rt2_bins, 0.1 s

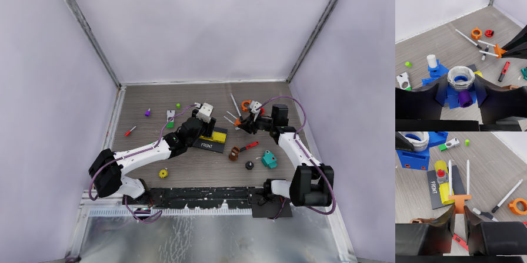R 311 -180 168, 46 81 -35, 87 -49 1, 18. L 299 -17 221, 82 -49 -29, -52 -85 -1, 54. Camera -164 11 956, 49 2 -87, -1 -100 -3

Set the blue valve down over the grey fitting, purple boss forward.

0 128 128 128 128 128 128 255 128 128 128 128 128 128 217
